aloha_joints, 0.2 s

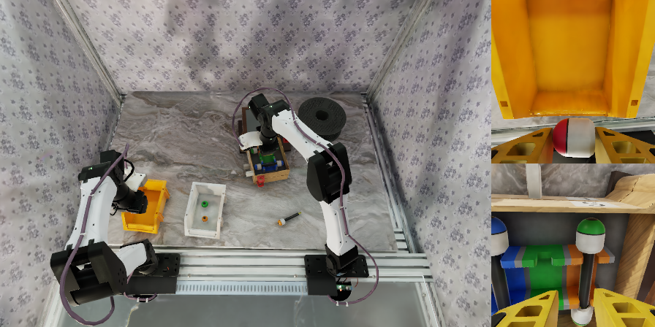R joints 30 125 112 -68 0 -76, 402 -78 108, 14 6 -99, 96 25 15, 23. L joints 13 65 49 -74 1 20, 156 344 120, 0 0 -100, -9 -100 0, 25. Camera -138 -15 952, 49 1 -87, 1 -100 0
[0.229, 1.141, 0.863, -1.292, 0.012, 0.355, 0.27, 0.516, 2.188, 1.954, -1.181, 0.009, -1.323, 0.25]

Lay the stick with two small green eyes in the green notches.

[0.229, 1.141, 0.863, -1.292, 0.012, 0.355, 0.14, 0.506, 2.199, 1.958, -1.159, 0.039, -1.303, 0.24]
